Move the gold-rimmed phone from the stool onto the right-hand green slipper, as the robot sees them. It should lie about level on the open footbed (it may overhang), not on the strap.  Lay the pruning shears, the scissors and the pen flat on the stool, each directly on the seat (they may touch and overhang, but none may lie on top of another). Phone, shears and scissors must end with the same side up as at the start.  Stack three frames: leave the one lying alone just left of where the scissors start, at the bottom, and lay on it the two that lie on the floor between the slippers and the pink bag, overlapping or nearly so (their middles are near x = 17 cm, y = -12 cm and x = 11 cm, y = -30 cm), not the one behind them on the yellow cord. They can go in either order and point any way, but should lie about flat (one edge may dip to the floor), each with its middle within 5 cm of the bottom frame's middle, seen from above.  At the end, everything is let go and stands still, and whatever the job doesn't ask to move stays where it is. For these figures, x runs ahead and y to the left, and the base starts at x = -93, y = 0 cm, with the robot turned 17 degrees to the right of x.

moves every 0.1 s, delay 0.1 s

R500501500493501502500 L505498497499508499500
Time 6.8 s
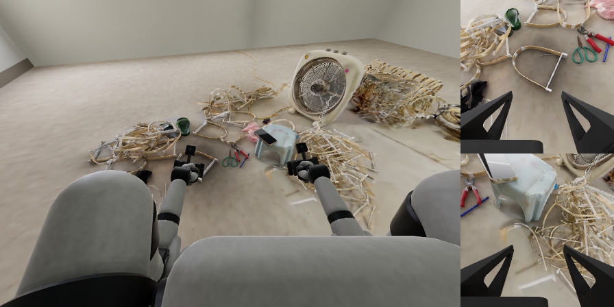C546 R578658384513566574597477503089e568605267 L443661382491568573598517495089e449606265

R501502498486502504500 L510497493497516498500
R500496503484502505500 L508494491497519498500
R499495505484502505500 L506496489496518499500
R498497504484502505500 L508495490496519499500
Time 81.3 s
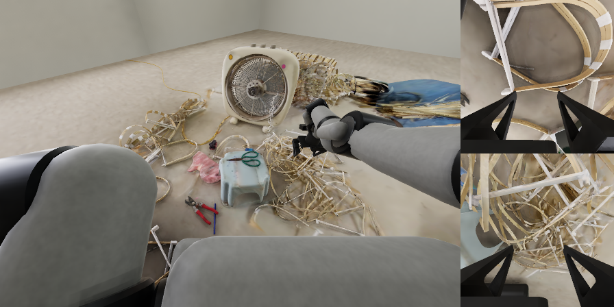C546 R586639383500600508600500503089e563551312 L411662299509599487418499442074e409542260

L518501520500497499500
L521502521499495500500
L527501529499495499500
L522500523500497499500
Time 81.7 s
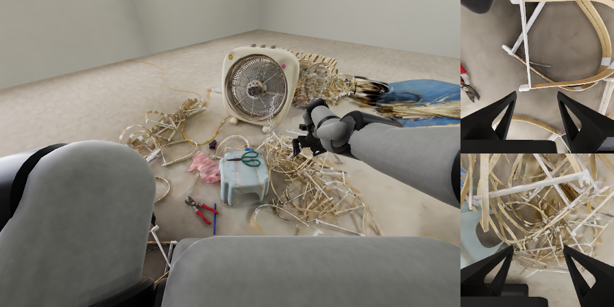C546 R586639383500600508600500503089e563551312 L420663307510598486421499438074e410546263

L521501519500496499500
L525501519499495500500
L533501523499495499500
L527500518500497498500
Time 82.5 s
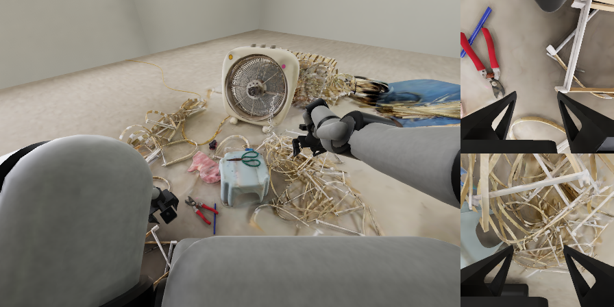C546 R586639383500600508600500503089e563551312 L438663322512598486430499429074e413553268

L530499512500497498500
L531500512499496499500
L537500513499496498500
L534500509499498497500
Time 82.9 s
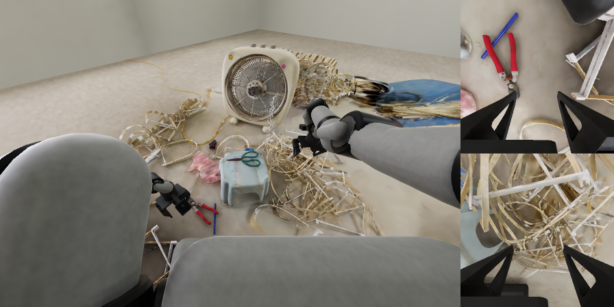C546 R586639383500600508600500503089e563551312 L448663328514598487434500425074e416557271

L526500506499498499500
L522500507499498500500
L522499506499498499500
L521499505
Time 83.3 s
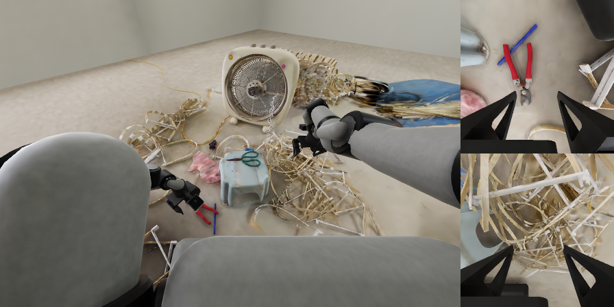C546 R586639383500600508600500503089e563551312 L457664332516598487437500422074e418561273

L515499503499499499500
L513500503
L511500502
L511500502499499499500
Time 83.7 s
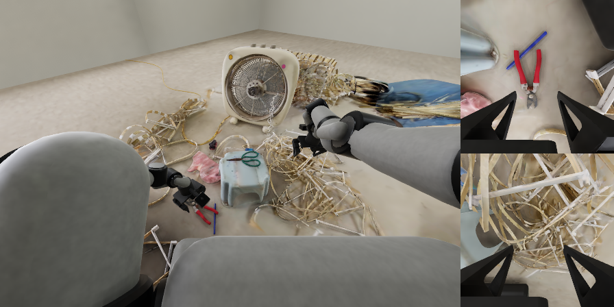C546 R586639383500600508600500503089e563551312 L463664333517598487438500422074e419563275

L508500502
L510500502
L508499502
L504499500
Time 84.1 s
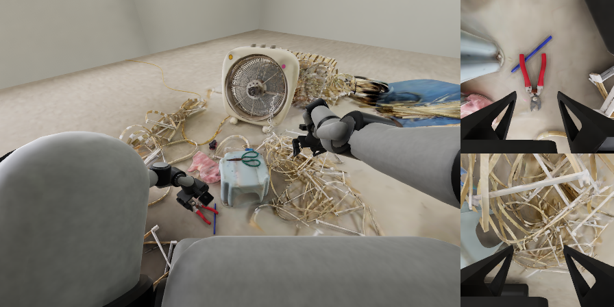C546 R586639383500600508600500503089e563551312 L466663334518598487439500421074e421564276

hold
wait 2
L503515500499496500500
L506530500499494500500
L509538498499494500500
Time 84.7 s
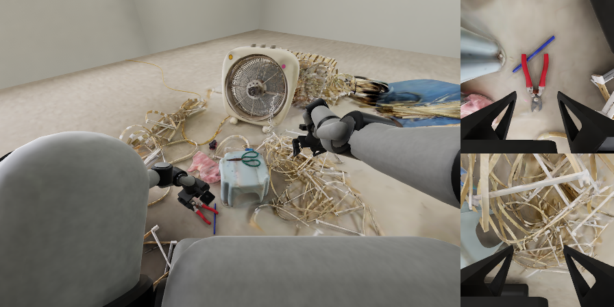C546 R586639383500600508600500503089e563551312 L466666335518598487441500419074e422566276

L508535498500496499500
L505531501
L502523501
L504516499
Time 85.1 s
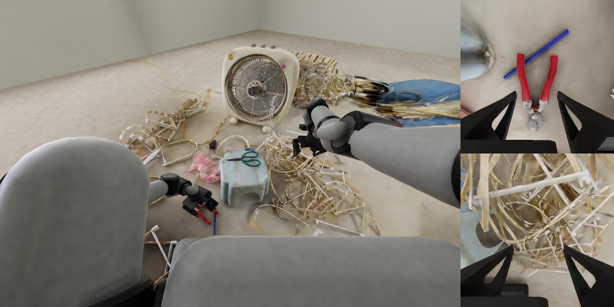C546 R586639383500600508600500503089e563551312 L468679334518598487445499416074e427574277

L503507501
L501503501
L500501501500500500460
L500501501500500500460
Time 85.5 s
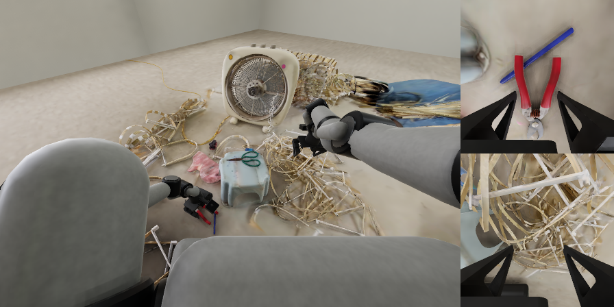C546 R586639383500600508600500503089e563551312 L469682334519597487445499417067e429576278

L500501501500500500460
L500502500500500500460
L500502500500500500463
L500501500500500500463
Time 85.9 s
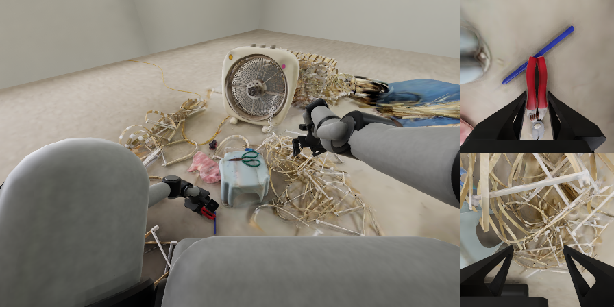C546 R586639383500600508600500503089e563551312 L469682335519597487445499417037e429576278

L500501500500500500463
L500489500
L499476500
L500466501
L497465504
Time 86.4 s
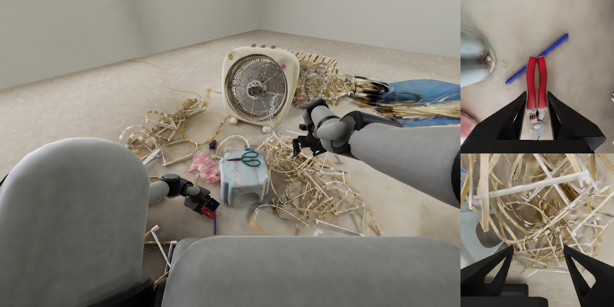C546 R586639383500600508600500503089e563551312 L470677334519597487445500417037e427574277

L497478503
L499491500
L501498498
L503499498
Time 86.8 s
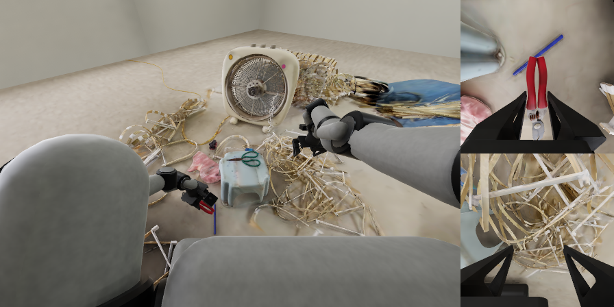C546 R586639383500600508600500503089e563551312 L468670335518598488445500416037e423569276

L503498499
L503498498
L502498499
hold
hold
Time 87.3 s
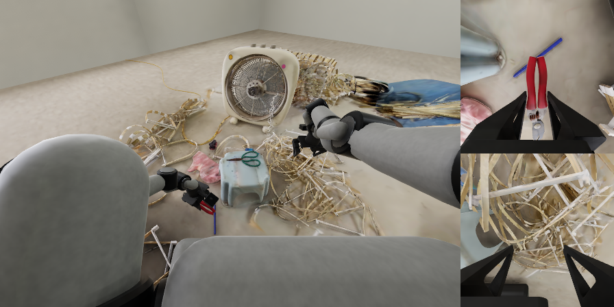C546 R586639383500600508600500503089e563551312 L469670335519597487445500417037e423569276

hold
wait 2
L507477503500498500490
L514454506500495500490
L517440512502495500490
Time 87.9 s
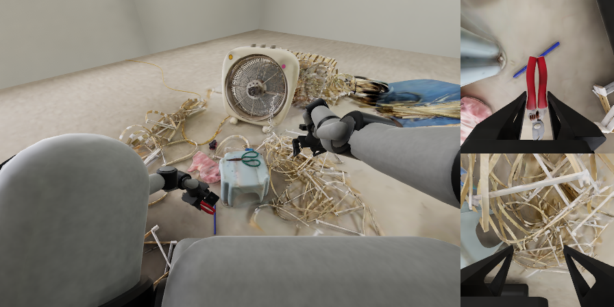C546 R586639383500600508600500503089e563551312 L471664334519597486447498415037e422566276

L512441513502494501490
L515445510500494501490
L521449509500494500490
L528465513501491500490
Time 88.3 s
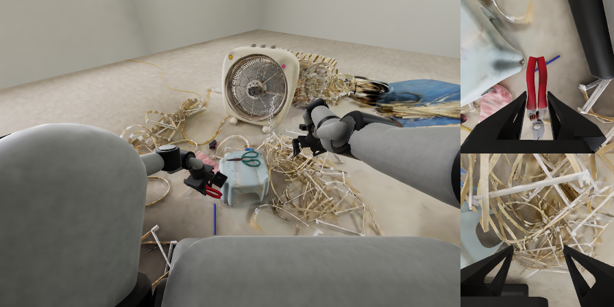C546 R586639383500600508600500503089e563551312 L478641339520597489455499411037e419556277

L531482514501488500490
L535492512500488499490
L540495511500489499490
L541495515501489499490
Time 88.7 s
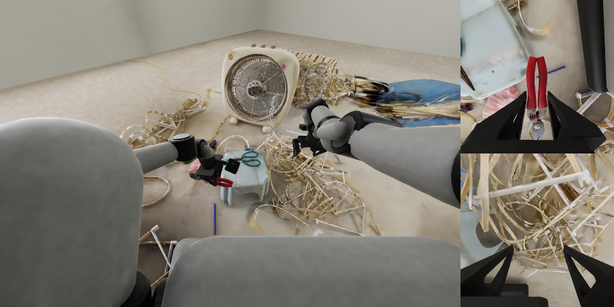C546 R586639383500600508600500503089e563551312 L488633343521598493471499404037e422556282

L540497517501489499490
L527500512500492500490
L526500512500492500490
L530499515501489500490
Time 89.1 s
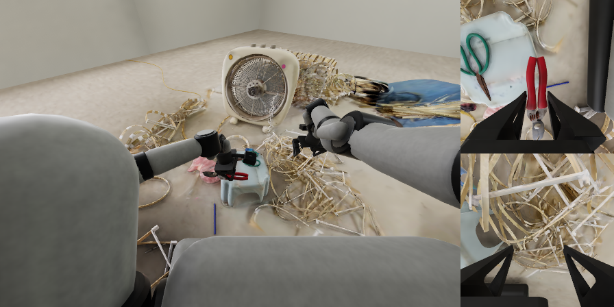C546 R586639383500600508600500503089e563551312 L502632348522597496485499401037e431563289

L537499517501488500490
L531498512501493499490
L529502513502492499490
L527506515502490500490
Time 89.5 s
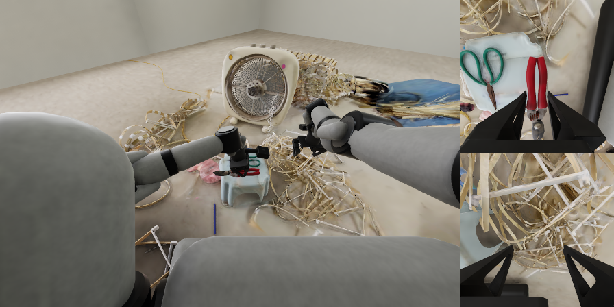C546 R586639383500600508600500503089e563551312 L514631352523597498499498400037e442567295

L528508514501490500490
L522504507501495499490
L509510504
L501516503
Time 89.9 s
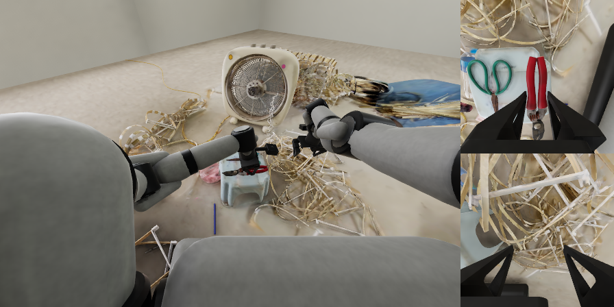C546 R586639383500600508600500503089e563551312 L522633356524597501509499400037e450571298

L498519502
L502514502
L504509503
L503508503
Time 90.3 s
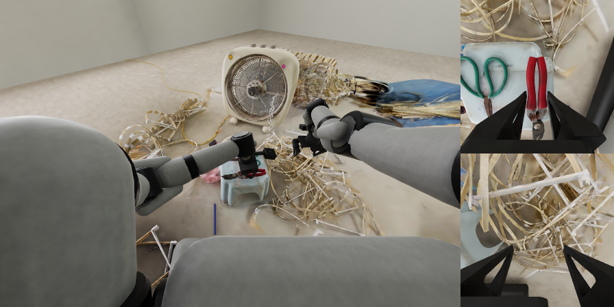C546 R586639383500600508600500503089e563551312 L521639355523597500510498400037e451573297

L501508503
L501509503
L501509504
L501506504
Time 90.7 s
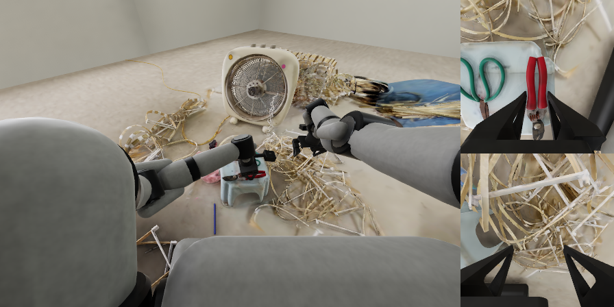C546 R586639383500600508600500503089e563551312 L521642355523597500510498400037e452574296

L501503504
L501501504
L501501504
L501501504
L501501504
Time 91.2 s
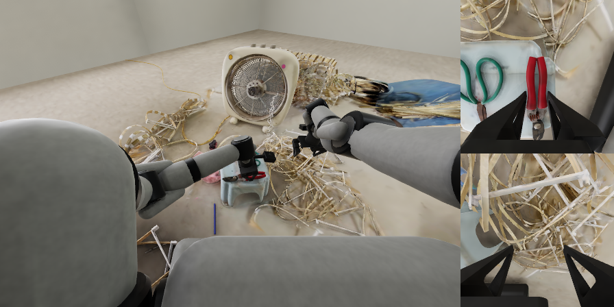C546 R586639383500600508600500503089e563551312 L521643356523597501510498400037e452575296

L501501502
hold
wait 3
L500500500500500501519
L500500500500500500519
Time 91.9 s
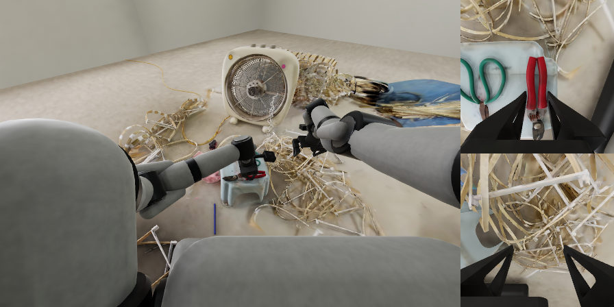C546 R586639383500600508600500503089e563551312 L522643356523597502510499400037e453575296

L500500500500500500517
hold
L499501499
hold
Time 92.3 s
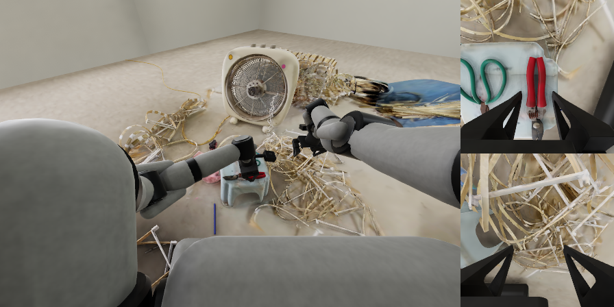C546 R586639383500600508600500503089e563551312 L522643357523597502510500400054e453574297

hold
L498484498
L498467498
L494470496501507501500
L489485492501514502500
L482501485499518503495
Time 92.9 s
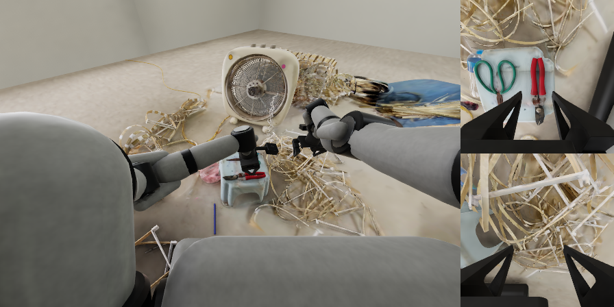C546 R586639383500600508600500503089e563551312 L521633357522597503504502400054e449569298

L480503486499518503495
L481503487500518503493
L481504486500519503500
L481505485500519503495
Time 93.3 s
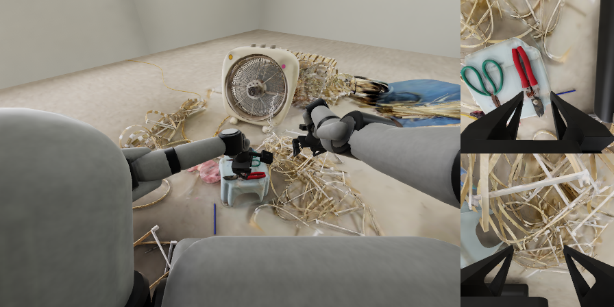C546 R586639383500600508600500503089e563551312 L515634351519598497477502403047e441564296

L479505487501519503500
L480504487501519503495
L480505486501519503500
L480505486501519503494
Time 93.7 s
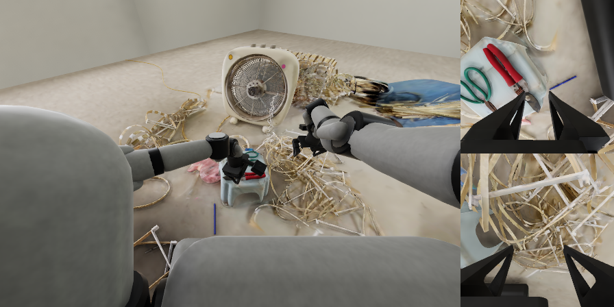C546 R586639383500600508600500503089e563551312 L508635346515599494451502413041e435559293

L480505486500519503500
L481505487500519503495
L481506488501519503500
L481509488501519504495
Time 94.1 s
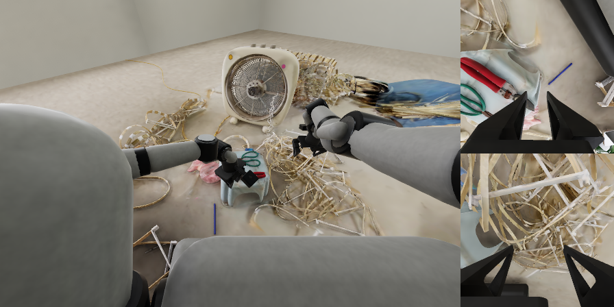C546 R586639383500600508600500503089e563551312 L502637340511599492428502430034e430555290

L480511490501518504500
L479517489501518503500
L477523487502518502500
L476530485502518502500
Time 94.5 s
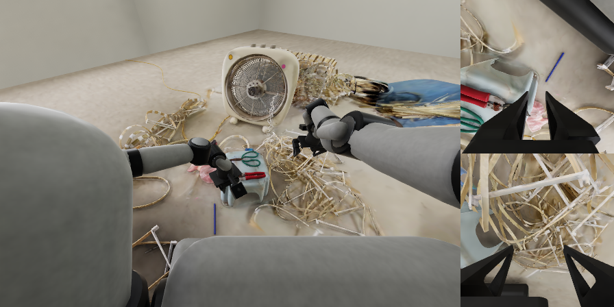C546 R586639383500600508600500503089e563551312 L496641336505600493412501453030e428553289

L478533485501518501500
L487522489500510501500
L489520491500509501500
L489521492501511501500
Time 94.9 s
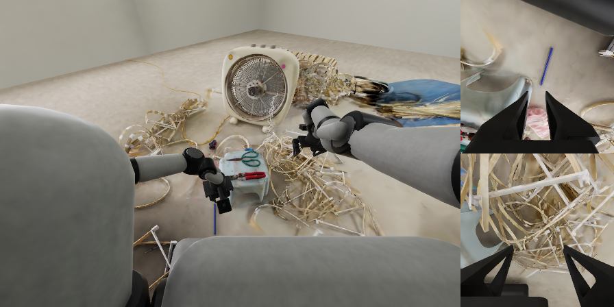C546 R586639383500600508600500503089e563551312 L489651332502600494404500472030e427555287

L487523490501511501500
L495515491500507500500
L497511494499505500500
L496512496500506500500
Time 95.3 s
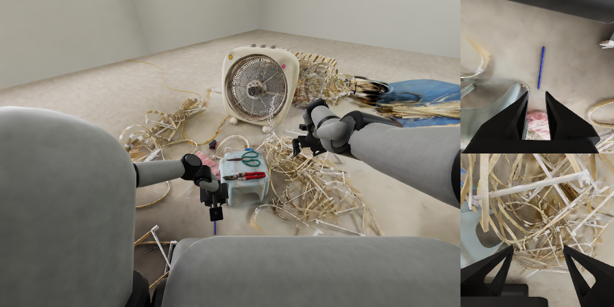C546 R586639383500600508600500503089e563551312 L485657329500600496401500484030e428556286

L495512495500506500500
L496511494500505500500
L497510494500504500500
L498510495500504501500
